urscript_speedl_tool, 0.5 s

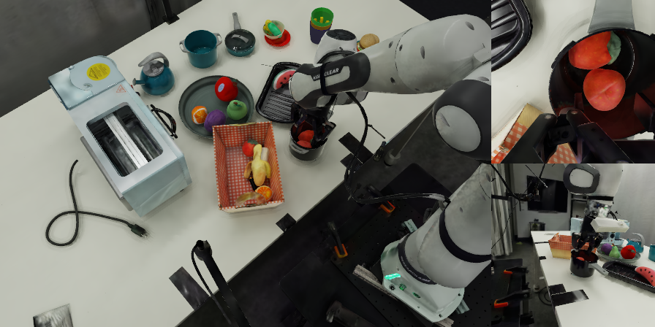R 172 975 580, -12 97 -23, 74 -6 -67, 55. Camera 1059, -1 89 45, 100 1 0

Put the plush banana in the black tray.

speedl(in_tool([-0.118, -0.047, -0.064, -0.12, 0.18, -0.09]), a=5)
rq_move(92)
